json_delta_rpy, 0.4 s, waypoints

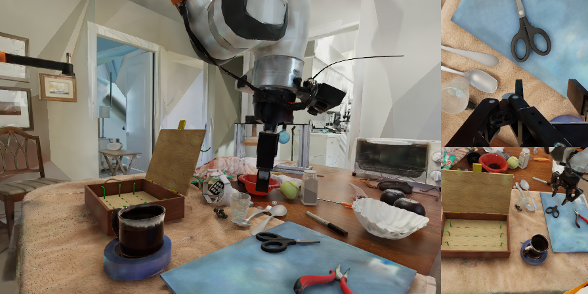R 506 -152 132, -7 4 -100, -82 -57 3, 50. Camera 166 -401 233, 68 73 -9, 74 -68 3

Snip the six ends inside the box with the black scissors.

{"arm": {"position": {"x": 13.2, "y": -13.7, "z": -55.2}, "rotation": {"roll": -0.9, "pitch": -3.5, "yaw": 14.8}}}
